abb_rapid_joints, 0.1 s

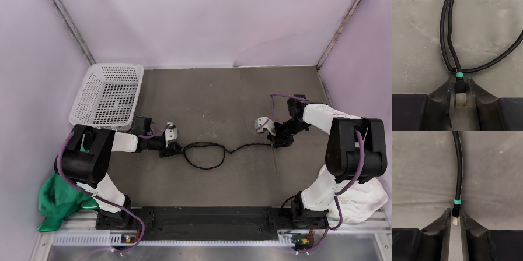R joints -2 99 57 -46 -24 -86, 287 -279 28, 2 41 -91, 99 -11 -2, 11. L joints -12 99 34 6 58 53, 268 116 25, 9 -89 -45, -99 -11 2, 13. Camera -112 20 855, 49 3 -87, 0 -100 -3
T_ROB_R: MoveAbsJ [-2.2,98.7,56.7,-46.4,-23.6,-85.8], vmax, fine, tool0;
T_ROB_R: g_MoveTo 11.4;
T_ROB_L: MoveAbsJ [-12.3,98.8,34.0,6.3,58.3,53.4], vmax, fine, tool0;
T_ROB_L: g_MoveTo 13.0;

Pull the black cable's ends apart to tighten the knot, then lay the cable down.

T_ROB_R: g_MoveTo 0.0;
T_ROB_L: MoveAbsJ [-12.3,98.7,34.2,6.3,58.1,53.5], vmax, fine, tool0;
T_ROB_L: g_MoveTo 0.0;
